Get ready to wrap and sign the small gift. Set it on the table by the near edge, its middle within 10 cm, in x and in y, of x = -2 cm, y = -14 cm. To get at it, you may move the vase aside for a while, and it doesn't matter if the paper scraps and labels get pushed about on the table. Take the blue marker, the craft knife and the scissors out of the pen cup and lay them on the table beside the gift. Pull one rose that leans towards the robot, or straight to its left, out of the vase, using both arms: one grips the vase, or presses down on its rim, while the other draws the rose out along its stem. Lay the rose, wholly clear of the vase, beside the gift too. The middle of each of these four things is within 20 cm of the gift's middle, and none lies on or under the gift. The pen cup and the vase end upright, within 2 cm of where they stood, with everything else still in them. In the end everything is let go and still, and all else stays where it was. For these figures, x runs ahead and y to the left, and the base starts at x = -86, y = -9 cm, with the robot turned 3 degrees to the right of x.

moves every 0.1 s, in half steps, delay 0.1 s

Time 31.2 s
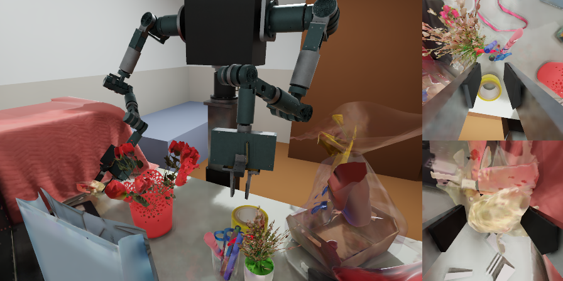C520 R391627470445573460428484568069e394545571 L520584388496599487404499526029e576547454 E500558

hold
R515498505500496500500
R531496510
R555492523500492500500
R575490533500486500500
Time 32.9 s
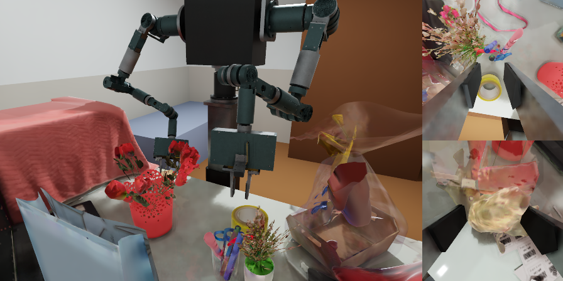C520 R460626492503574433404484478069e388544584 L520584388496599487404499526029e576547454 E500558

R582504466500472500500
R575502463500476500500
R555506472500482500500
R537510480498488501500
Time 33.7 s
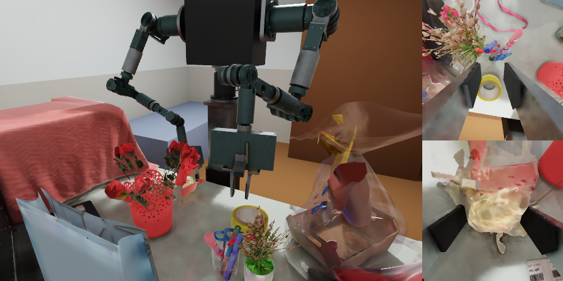C520 R480632483520574436413484454069e397546571 L520584388496599487404499526029e576547454 E500558

R501512502500500500514
R500500500500500500511
hold
hold
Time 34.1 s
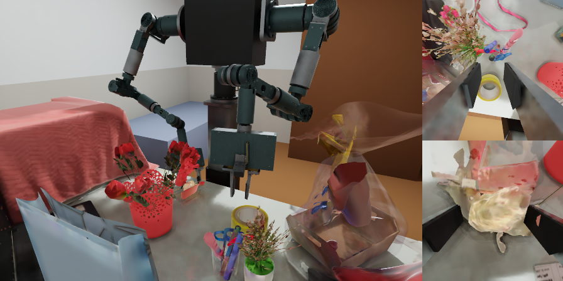C520 R481634483520574436413484454080e398548572 L520584388496599487404499526029e576547454 E500558

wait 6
R500484504
R501470509
R502446515
R502428520
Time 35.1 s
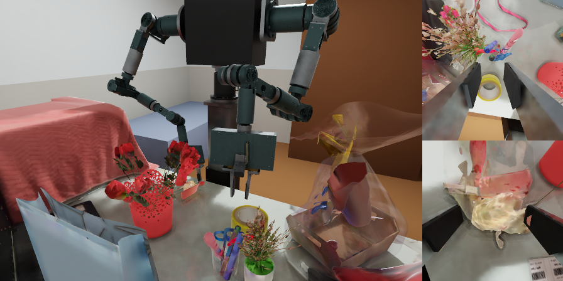C520 R481629484520574436412484454080e397547573 L520584388496599487404499526029e576547454 E500558

R501420518502504499500
R499418514506508499500e491496508
R495400508517522497495e510504494
R490386503526536494495
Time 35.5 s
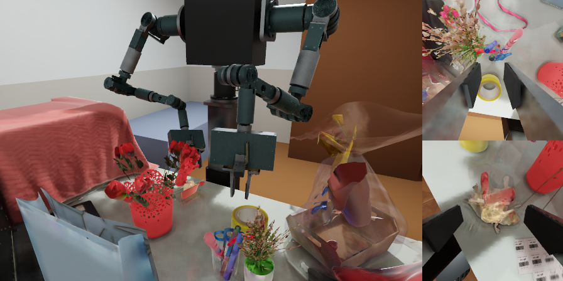C520 R480612489516578439410486459078e394545572 L520584388496599487404499526029e576547454 E500558

R496378500528538493490
R497374495529540494490
R499372494529540494490
R499374494526538494490
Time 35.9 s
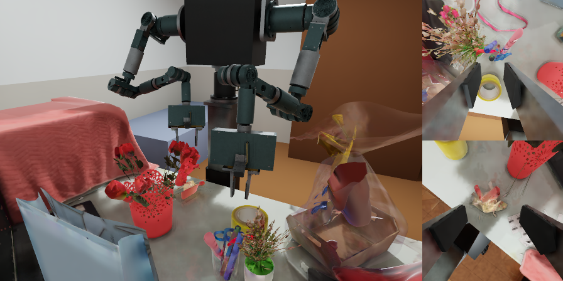C520 R477587490502590457401495486065e404546562 L520584388496599487404499527029e576547454 E500558

R492392486522542494490
R486408476519546493490
R483438459510550494490
R478462443504554495490
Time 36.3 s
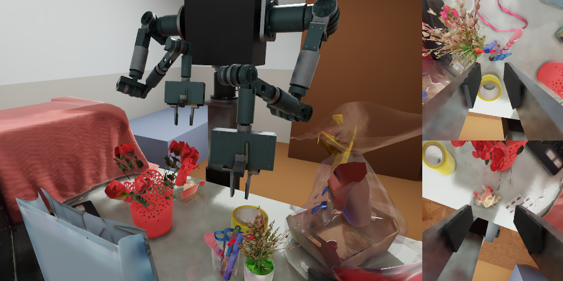C520 R474566487494596472402499520050e420544547 L520584388496599487404499527029e576547454 E500558

R473488435498556497490e525478464
R467504424495560499490e519480470
R463508425494560501490
R465510425493560500493
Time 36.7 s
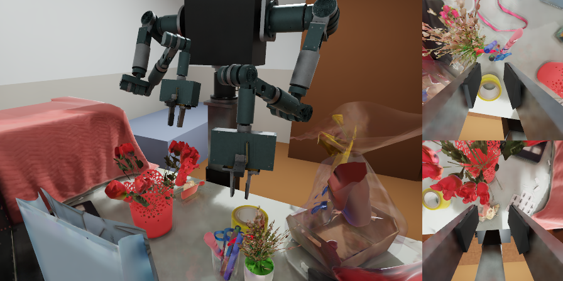C520 R467565472483596476421501561035e427540539 L520584388496599487404499527029e576547454 E500558

R470510429495556499500
R470510434495554499500
R477508446495542499500e513470467
R483504459497532499500e501468467
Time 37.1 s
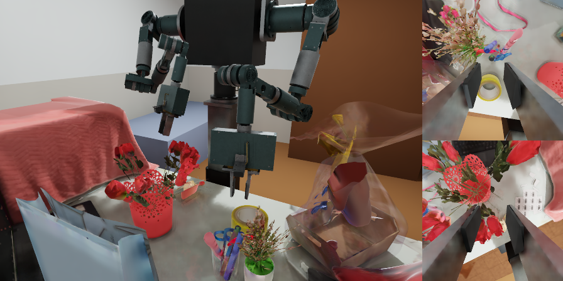C520 R460567457474594480452505588031e434536534 L520584388496599487404499527029e576547454 E500558

R484502470498524501500
R491500480498516501500
R498500492500506500500
Re490492494
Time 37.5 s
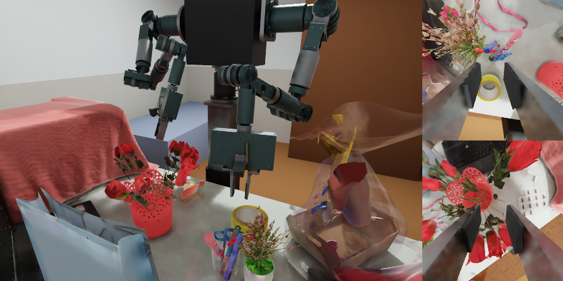C520 R457568452471594483467506594031e435532530 L520584388496599487404499527029e576547454 E500558

Re488494495
R496498498
hold
hold
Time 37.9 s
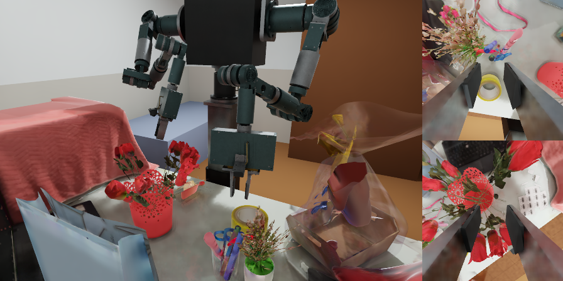C520 R458568451471594483467507594031e434531529 L520584388496599487404499527029e576547454 E500558

hold
R496514498
R491528493
R482556490500504500500
R476578486e477508509
R472586488503504501500e476506507
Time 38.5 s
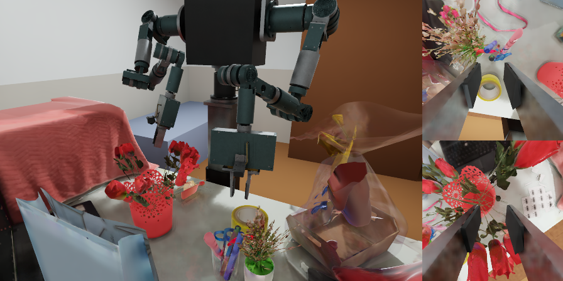C520 R455576449471594483468508594031e433532530 L520584388496599487404499527029e576547454 E500558

R469586486501504502500
R474574487
R479560492502504499500
R484550493
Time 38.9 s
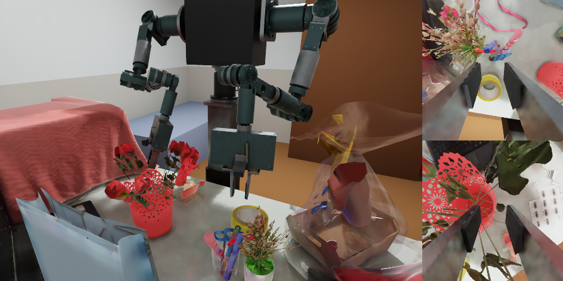C520 R450593446470594483470507595031e430534532 L520584388496599487404499527029e576547454 E500558

R485544495
R487540494e490494494
R487540494e489492493
R485530495
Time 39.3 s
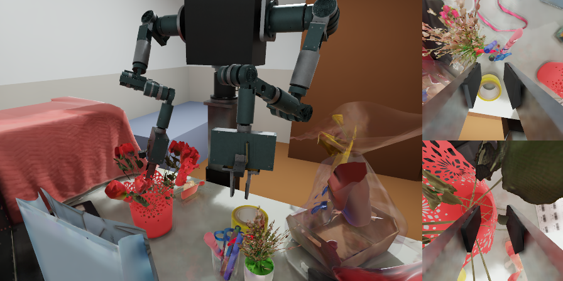C520 R447603444471594484471507596031e430534532 L520584388496599487404499527029e576547454 E500558

R491524496
R496512498
hold
hold
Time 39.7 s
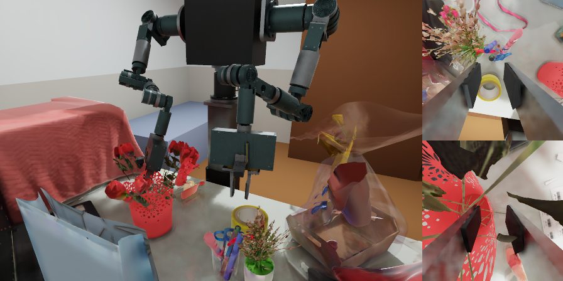C520 R445608444470594485471506596031e429534532 L520584388496599487404499527029e576547454 E500558

hold
R500498500500500500469
R500498500500500500469
R500498500498500501491
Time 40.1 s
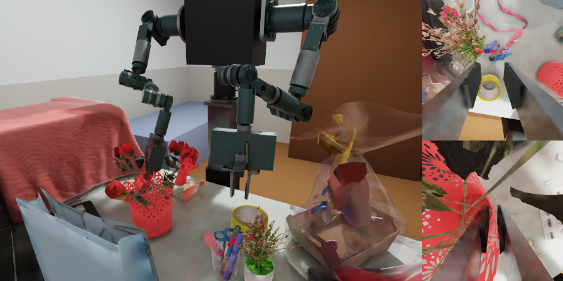C520 R445608444471594484471507596007e429534532 L520584388496599487404499527029e576547454 E500558

hold
hold
hold
hold
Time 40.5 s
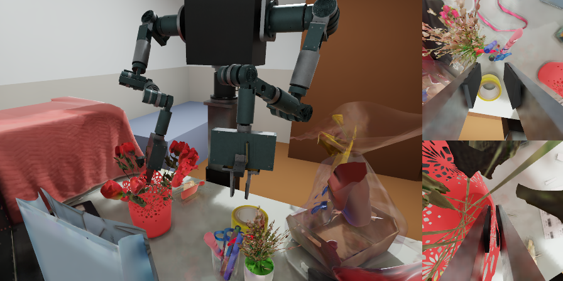C520 R445608444470594484471507596005e429534532 L520584388496599487404499527029e576547454 E500558

hold
R500488500
R498478501
R482482508
R465492519
R442498532501498502496
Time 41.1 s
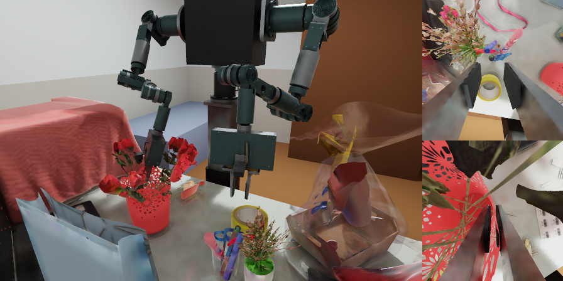C520 R443604445470594484471507595005e426535534 L520584388496599487404499527029e576547454 E500558

R425500542
R415500545
R416502547500498500496
R415500548
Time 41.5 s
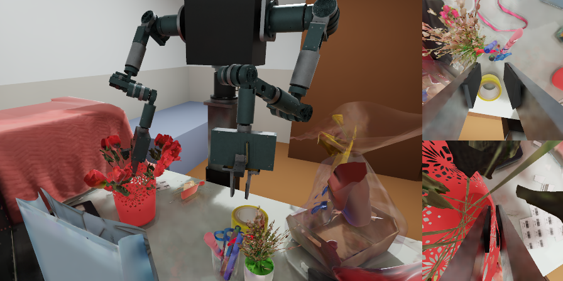C520 R428604454470594484469506595005e413539543 L520584388496599487404499526029e576547454 E500558

R413502549
R420502545501498502496
R423500543
R437500535
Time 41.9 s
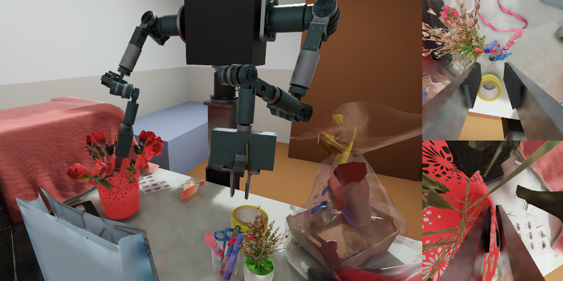C520 R411604464470594484467506594005e399541554 L520584388496599487404499526029e576547454 E500558

R450500529
R469504518
R483510510e498506517
R493512504e505508513
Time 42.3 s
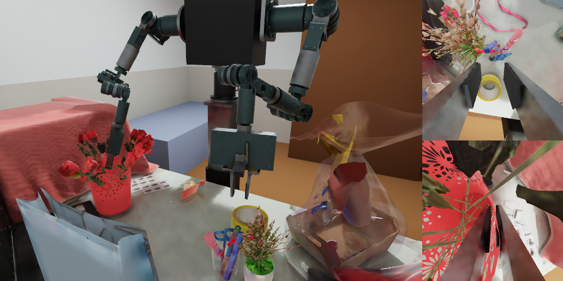C520 R403605469471594484466505594005e393541560 L520584388496599487404499526029e576547454 E500558

R497514502
R497508499
hold
hold
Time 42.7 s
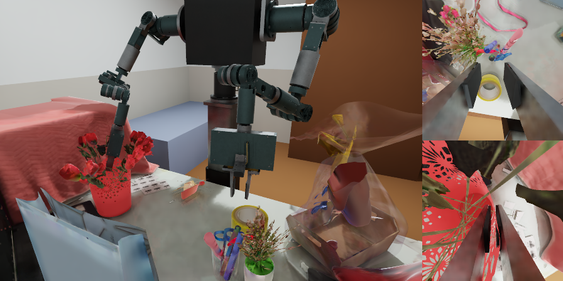C520 R402607470471594484466506594005e394542561 L520584388496599487404499526029e576546454 E500558

hold
L500504493504506500500
L500510484509512499500
L501520469515522498500
L502528460521530499500e508458430
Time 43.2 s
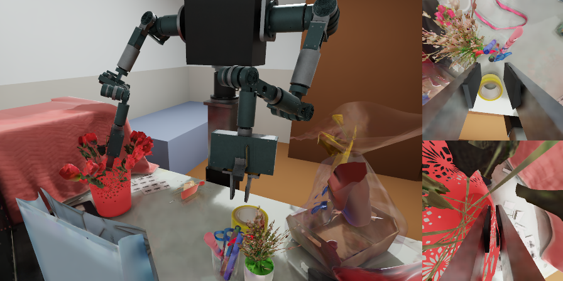C520 R402607470471594484466506594005e394542561 L519586386495600493406498534029e576544450 E500558

L502526460521528499500e506454431
L505522462517526497500
L503524470511518498500
L502530480507510500500
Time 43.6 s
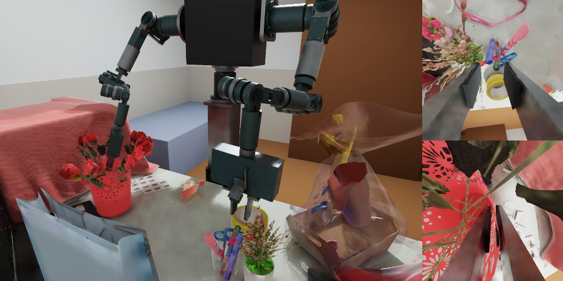C520 R402607470471594484466506594005e394542561 L520592378496600507415493552029e576536438 E500558

L501526490504506500500
L501518497
L501510502
hold
